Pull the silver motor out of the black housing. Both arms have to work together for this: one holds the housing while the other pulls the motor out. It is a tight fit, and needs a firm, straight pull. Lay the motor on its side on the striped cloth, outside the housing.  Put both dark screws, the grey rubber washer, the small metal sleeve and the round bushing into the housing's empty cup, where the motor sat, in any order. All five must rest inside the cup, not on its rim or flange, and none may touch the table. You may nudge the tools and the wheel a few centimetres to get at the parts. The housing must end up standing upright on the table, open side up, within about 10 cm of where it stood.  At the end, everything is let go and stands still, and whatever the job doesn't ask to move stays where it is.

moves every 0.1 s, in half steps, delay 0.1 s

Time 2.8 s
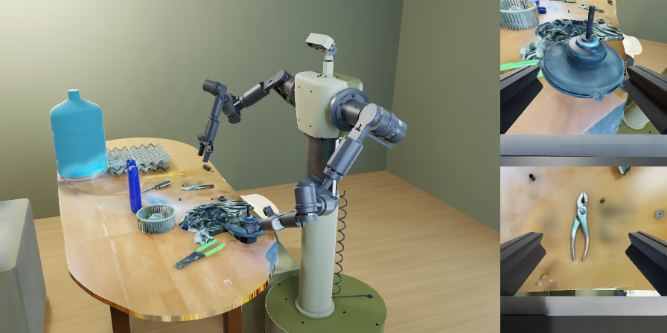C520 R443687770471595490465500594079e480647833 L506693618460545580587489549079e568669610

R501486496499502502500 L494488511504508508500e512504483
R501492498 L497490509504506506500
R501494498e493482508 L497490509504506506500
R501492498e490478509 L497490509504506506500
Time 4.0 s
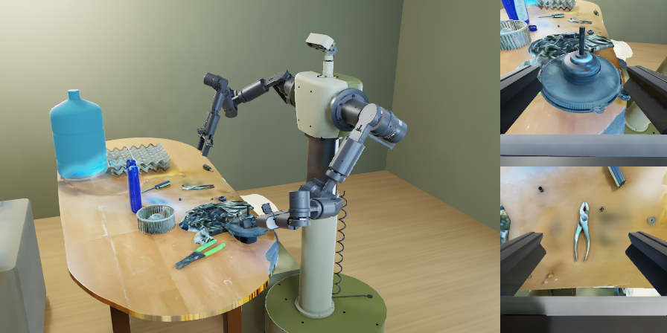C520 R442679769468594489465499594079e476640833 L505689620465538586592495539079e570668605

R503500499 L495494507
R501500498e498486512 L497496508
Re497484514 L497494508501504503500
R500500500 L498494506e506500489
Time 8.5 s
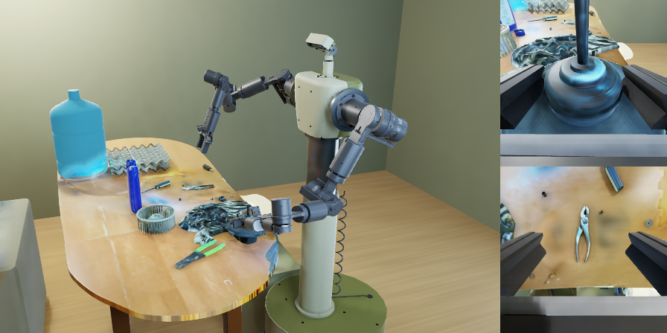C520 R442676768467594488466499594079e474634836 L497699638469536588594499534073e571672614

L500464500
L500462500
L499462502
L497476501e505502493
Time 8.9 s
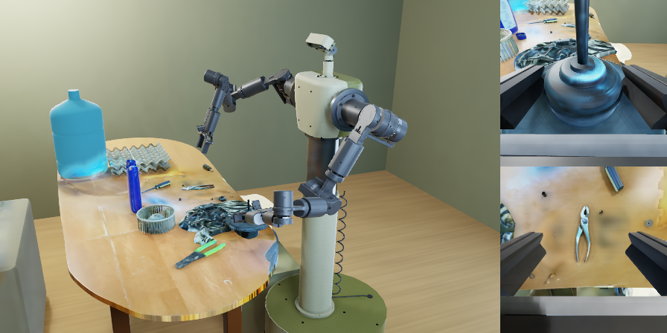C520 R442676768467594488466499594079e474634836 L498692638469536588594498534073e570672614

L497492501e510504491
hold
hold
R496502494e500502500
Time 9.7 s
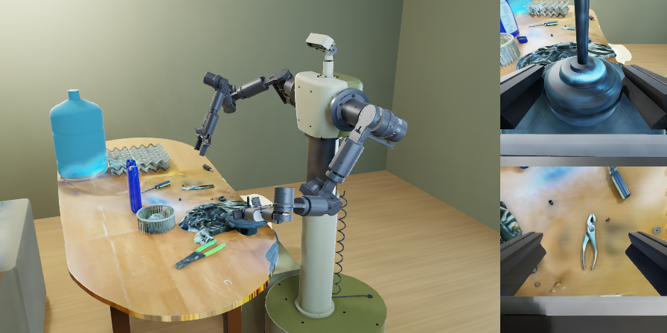C520 R438678761463592485466502594079e474635833 L497690639469535588594499534073e570672613

R466522392484496520500e501516462
R467518378483492524500e500518458
R473514361480488527500e504520455
R484508350477484528500e504520453
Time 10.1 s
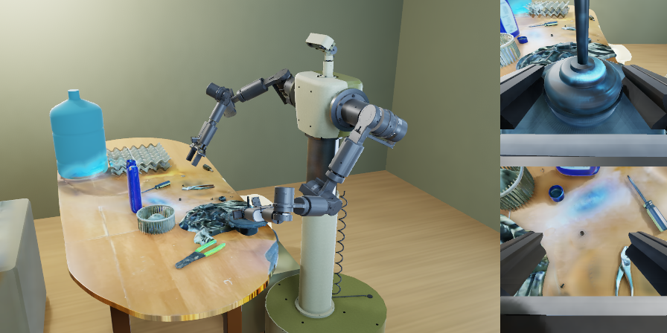C520 R431682737450582472461508592079e474639825 L497690639469535588594499534073e570672613

R501498339477476530500e507518451
R524492332476470532500e507518450
R551486329473466533500e509518450
R578480330475460534500e510516448
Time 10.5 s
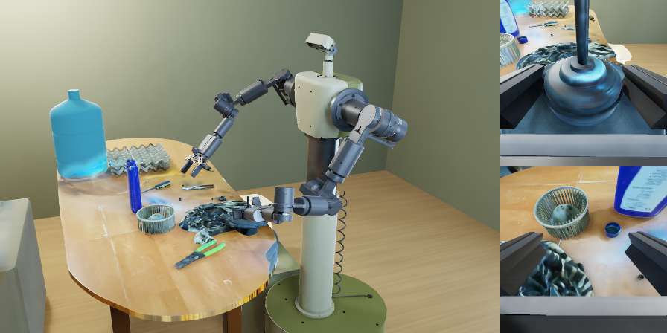C520 R433682702441562448443513581079e476643815 L497690639469535588594499534073e570672613

R608474335476454532500e510512448
R631474349477452528500e511510451
R649478369480450525500e512510455
R656480390481452523500e511508457
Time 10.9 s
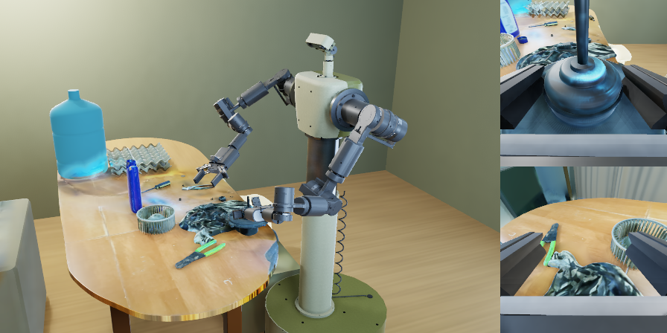C520 R457677668453538421417510555079e478645805 L497690639469535588594499534073e570672613

R656486414482454519500e511506464
R648492438488458517500e509504469
R624496457491466514500e507502475
R592500474495474509500e507502481
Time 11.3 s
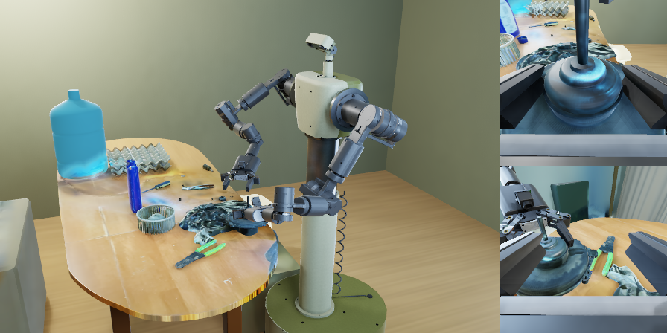C520 R492675650480522405402501521079e480647797 L497690639469535588594499534073e570672613

R553500487496486505500e503502491
R520500497e501500496
hold
hold
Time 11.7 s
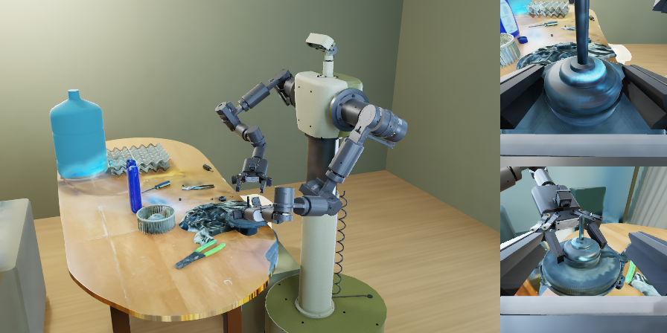C520 R499675649486520403401499514079e481647795 L497690639469535588594499534073e570672613

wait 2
R500502489500500500460
R499506478500500500460
R501506475500500500466
R502506477500500500486
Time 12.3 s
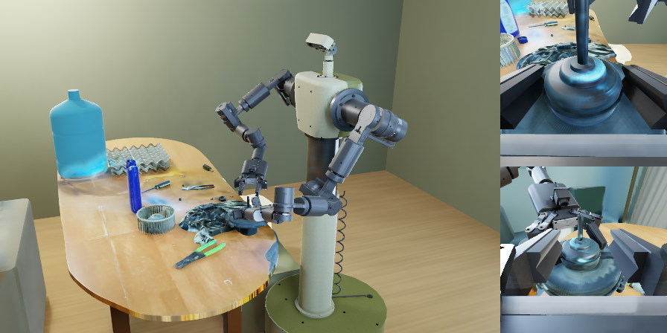C520 R498676645485521403401499515032e482647793 L497690639469535588594499534073e570672613

R502506477
R502506475500498500505
R501506475
R500506477
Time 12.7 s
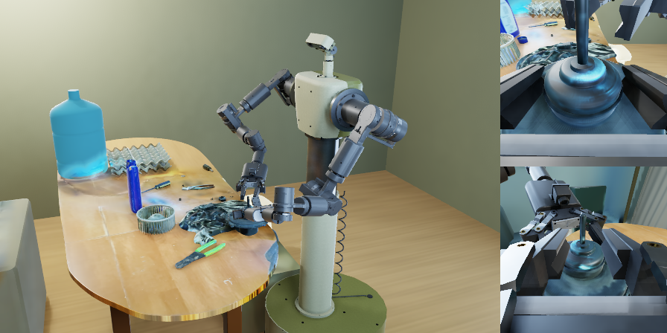C520 R499678641486521403401499514035e483648789 L497690639469535588594499534073e570672613

R501506479500500500487
R500504481500500500487
R499504480500500500491
R499504480
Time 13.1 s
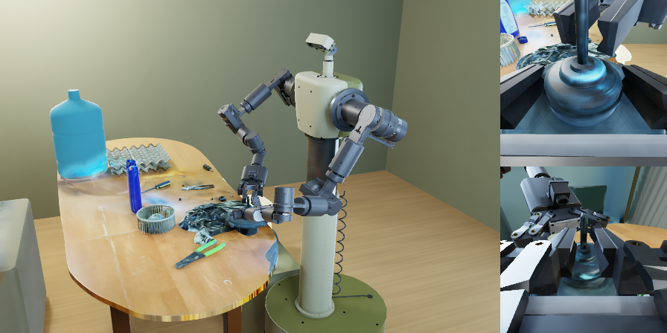C520 R498679636486521403401499514019e485648785 L497690639469535588594499534073e570672613

R498502482
R498502482
R500502489500500500480
R501500496500500500480
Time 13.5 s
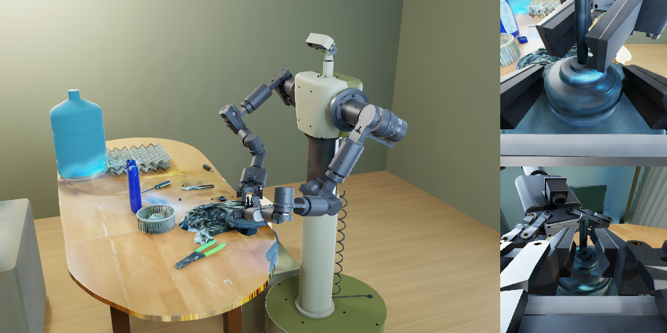C520 R498680633486521403401499515016e486647782 L497690639469535588594499534073e570672613

R500500500500500500489
R500500500500500500494
R500500500500500500494
R500500500499500502494
R500486500
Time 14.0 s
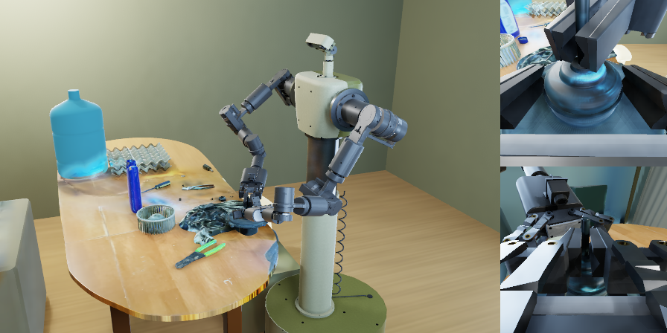C520 R498679632486521403401500514007e486647781 L497690639468535588594500534073e570672613

R500472500
R500476500
R500482500
R500484500
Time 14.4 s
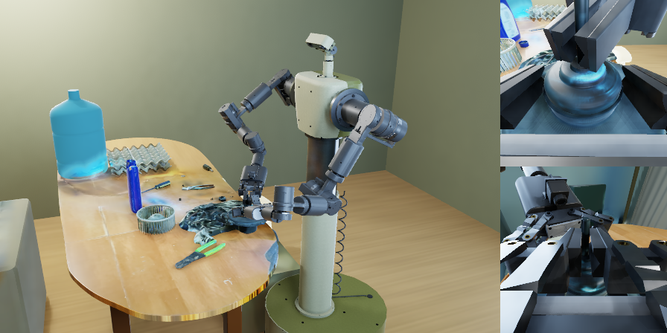C520 R498678633485522404401499515007e485645781 L497688639468534589594501533073e570671613

R501482498
R501480498 L501504498
R503480499 L501504498
R503480497 L503506499
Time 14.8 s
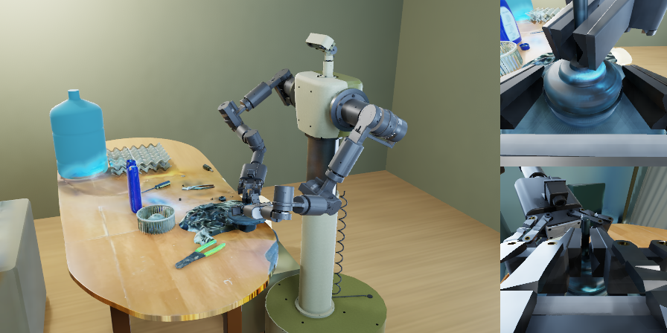C520 R497676634484523404401500516007e483643781 L496687640468533589594501534073e570671613

R503478497 L503508497
R503482499
R502484501
R500458500
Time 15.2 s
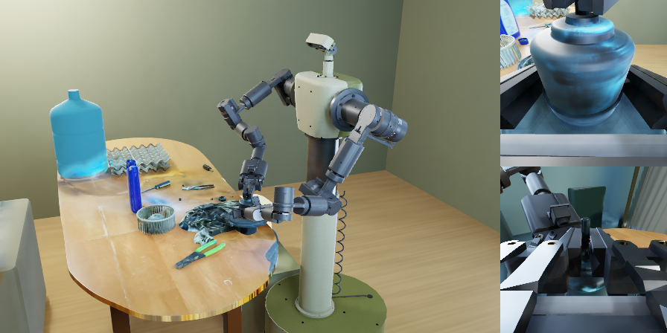C520 R498670633485521403401500515007e482639780 L497689639468535588594499534073e570672613

R501430498
R501420498
R500422500
R485434514
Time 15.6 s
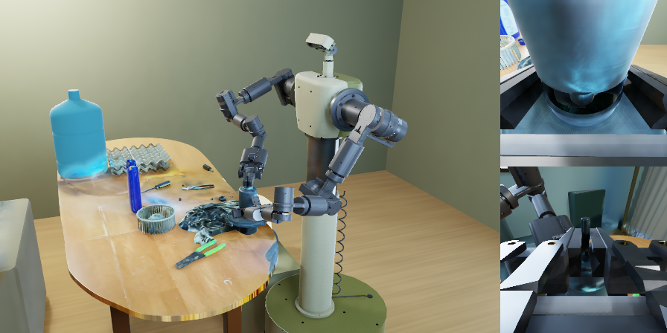C520 R498655633485522403401500515007e477629780 L497689639468535588594499534073e570672613

R472446526
R481470517e484482520
R492492504
hold
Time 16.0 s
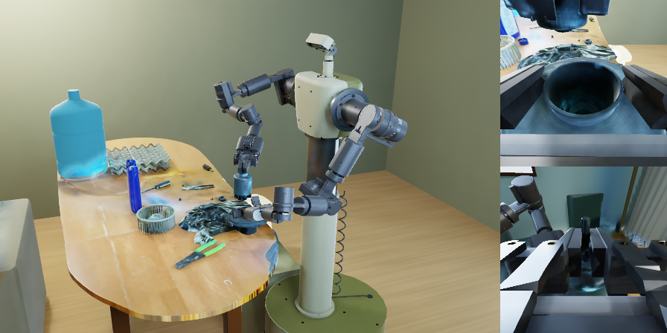C520 R494648636485521403401499515007e474622782 L497689639468535588594499534073e570672613

hold
hold
R483500500502506494493e499498502
R428510504505520481493e501510504
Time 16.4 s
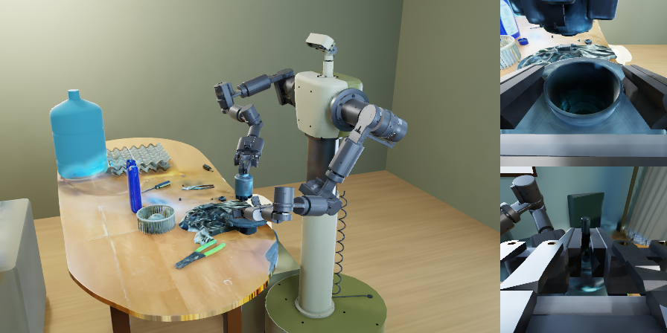C520 R493648636485522404401500516007e474623782 L497689639468535588594499534073e570672613

R367530516508538460493e502526511
R324560541512554443493e505538517
R310594572516564427493e508546520
R330628601518566415493e509550522
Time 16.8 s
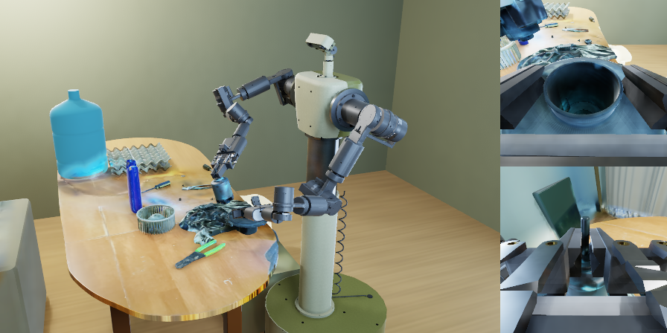C520 R464658642465537414417529547007e475629784 L497689639468535588594499534073e570672613

R371650622519562407493e512552526
R424652628515556399493e511552527
R474636620510548402494e513548528
R512604602505538410493e511542527
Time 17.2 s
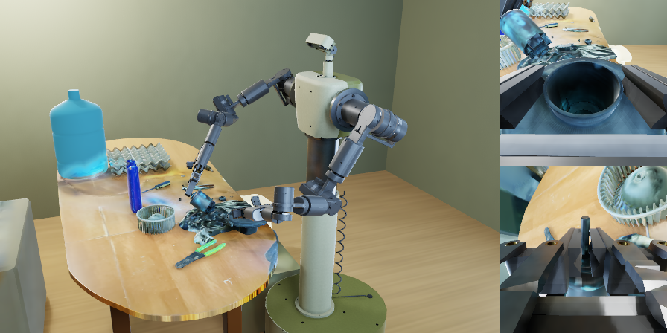C520 R439688669470573438480559578007e477639790 L497689639468535588594499534073e570672613

R529570580500528423493e510534525
R530542553498520442493e508524518
R521520529498512465493e505514510
R509504510498504487493e502506505
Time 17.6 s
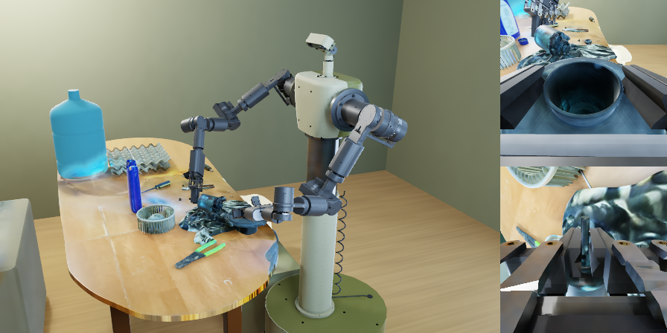C520 R444701684498581442525557578007e479646794 L497689639468535588594499534073e570672613

hold
hold
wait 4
R501508498
R501518498
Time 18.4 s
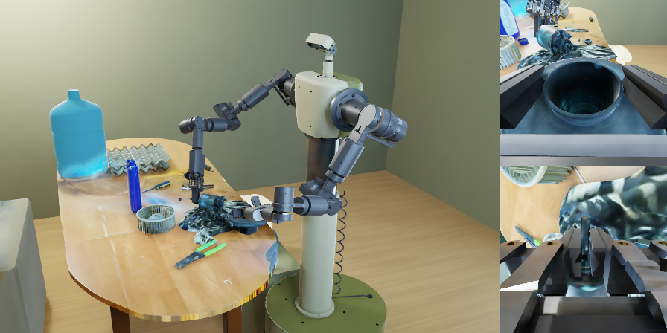C520 R445702685500581441528556578007e480646794 L497689639468535588594499534073e570672613

R500522500
R500522500
R500520500
R499520502
